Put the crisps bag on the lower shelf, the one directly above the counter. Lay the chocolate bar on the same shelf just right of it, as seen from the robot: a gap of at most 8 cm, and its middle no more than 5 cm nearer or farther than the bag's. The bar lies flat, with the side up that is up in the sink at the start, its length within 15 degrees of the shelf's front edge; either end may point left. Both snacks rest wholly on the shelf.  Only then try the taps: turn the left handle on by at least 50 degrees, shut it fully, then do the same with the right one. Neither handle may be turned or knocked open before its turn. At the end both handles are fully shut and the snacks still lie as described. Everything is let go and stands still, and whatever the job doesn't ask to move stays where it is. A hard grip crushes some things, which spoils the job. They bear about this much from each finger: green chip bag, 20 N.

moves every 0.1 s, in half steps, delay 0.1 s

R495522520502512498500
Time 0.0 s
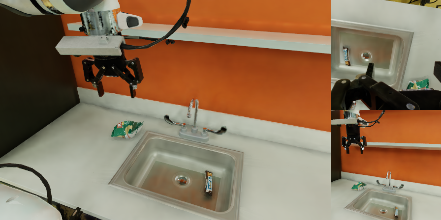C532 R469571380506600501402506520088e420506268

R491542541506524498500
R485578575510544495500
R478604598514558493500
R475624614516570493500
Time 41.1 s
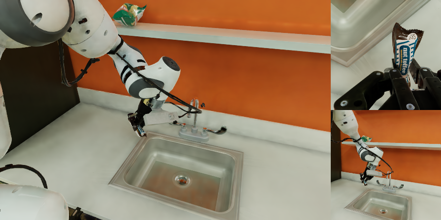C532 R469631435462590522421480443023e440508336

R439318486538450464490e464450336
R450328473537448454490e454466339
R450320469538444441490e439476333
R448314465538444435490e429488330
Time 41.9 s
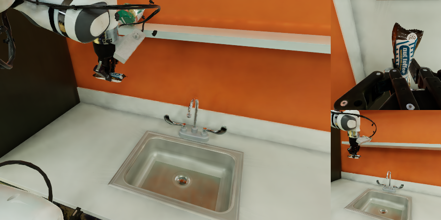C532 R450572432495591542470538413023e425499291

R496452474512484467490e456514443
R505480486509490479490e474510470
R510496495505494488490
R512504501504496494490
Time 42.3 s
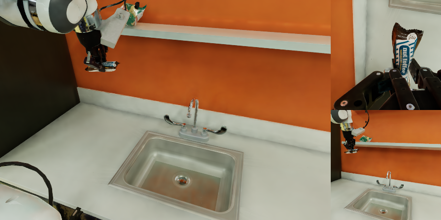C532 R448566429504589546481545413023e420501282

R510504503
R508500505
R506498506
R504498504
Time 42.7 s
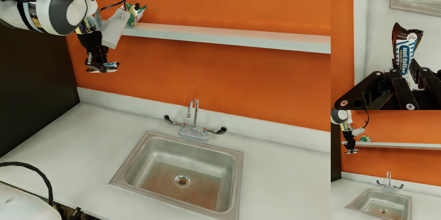C532 R449566428504589546482546413023e420501282

hold
hold
hold
hold
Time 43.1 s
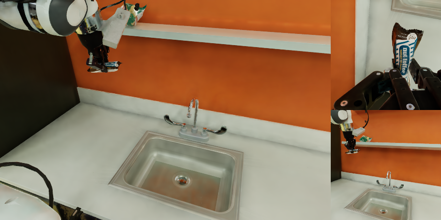C532 R450566429505588546483547413023e419501282

hold
R514476503498504506490
R530452506495506510490
R557412510489510517490
R575380513483510523490
R590358522480512527490
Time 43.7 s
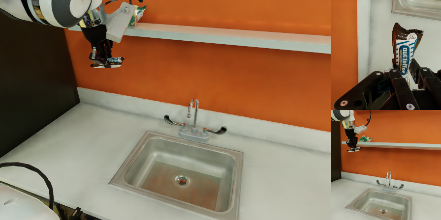C532 R456558428504589545477544413023e420501284

R598352532478512529490
R605364549478512529490
R610376565478510527490
R614412593479508523490
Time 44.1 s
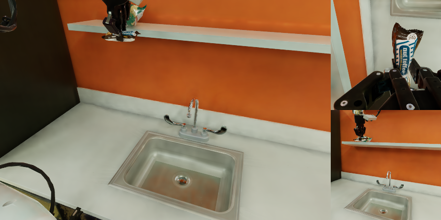C532 R470536429496592539467535413023e427499296

R615440615481506519490
R611478633485504515490
R603504644487502511490
R591522639490500507490
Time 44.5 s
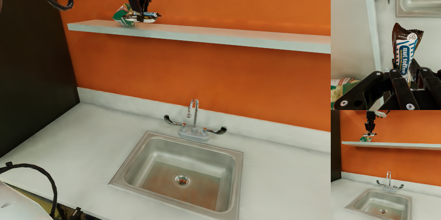C532 R486528443491593535462529412023e439501317

R580530629490500505490
R563536606492498504490
R548538587494498502490
R532536566494500502490
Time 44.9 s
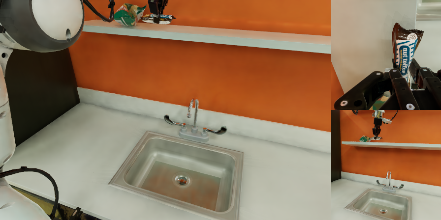C532 R496533458489594534461527412023e448508335

R519534549
R508522532
R501512518
R497506508
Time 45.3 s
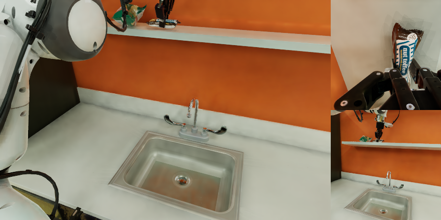C532 R500537465489594534462527412023e453514343

R494504504
R494506502494500502490
R494510502494500502490
R496508506
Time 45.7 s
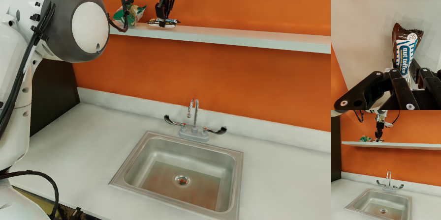C532 R499537465489594532462526411023e453515344

R499504508
R498498506
R498496502
R498496500
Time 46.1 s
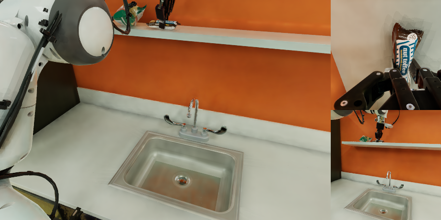C532 R499538466488594531462525411023e454517346

R498496498
hold
hold
hold
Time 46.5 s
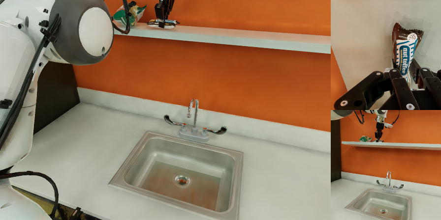C532 R499538466489594531462525411023e454517346

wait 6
R498502498500500500522
R500502498500500500522
R500502498500500500522
R500502498500500500515
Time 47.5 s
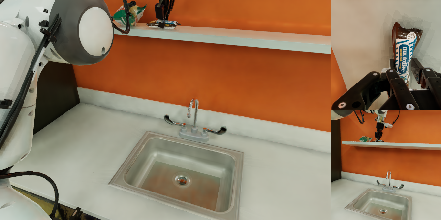C532 R499538466489594531462525411034e454517346

R500502498500500500506
hold
hold
hold
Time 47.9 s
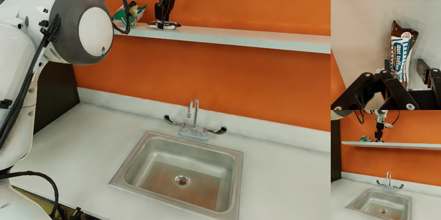C532 R499538466489594531462525411044e454517346

hold
hold
hold
hold
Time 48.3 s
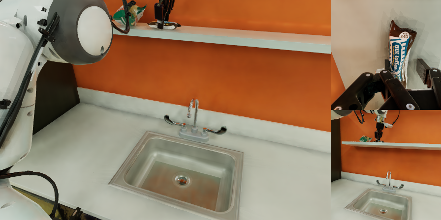C532 R499538465488594531462525411044e454516346

hold
hold
hold
hold
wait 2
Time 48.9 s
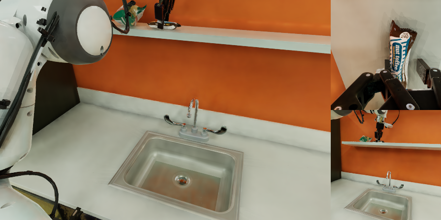C532 R499538466489594531461525411044e454516346

hold
R493474486498504500540
R484448473498508500540
R467454446494526500540
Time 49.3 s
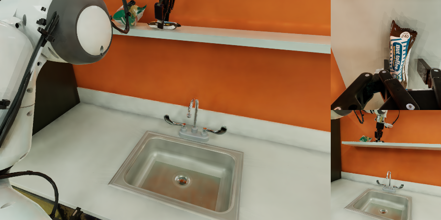C532 R499537465489594532461525412051e453516345

R462468440492530501533
R446494409488548501524
R435518390484564499515
R426536368482576499506
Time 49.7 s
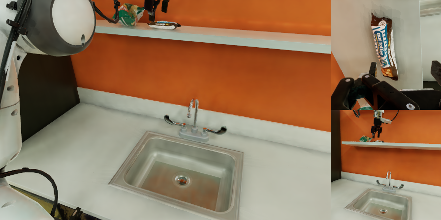C532 R494531459492594532446523419085e448510337

R423550367484582499500
R430558372488584501500
R447572397494586502500
R461580422498586502500
